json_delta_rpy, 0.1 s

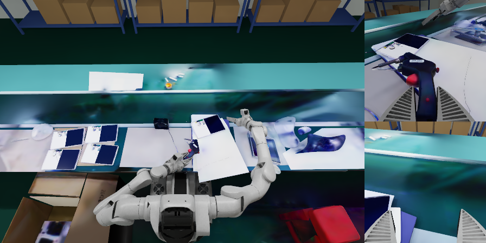R 744 -453 97, 75 15 -65, 20 -98 0, 119. L 409 -68 94, 58 -61 -53, -72 -69 1, 40. Camera -165 -20 1360, 57 0 -82, -2 -100 -1

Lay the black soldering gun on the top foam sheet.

{"right": {"grip": 1.00}, "left": {"position": {"x": -1.6, "y": -23.5, "z": 0.7}, "rotation": {"roll": 0.0, "pitch": 0.0, "yaw": -3.9}, "grip": 0.20}}
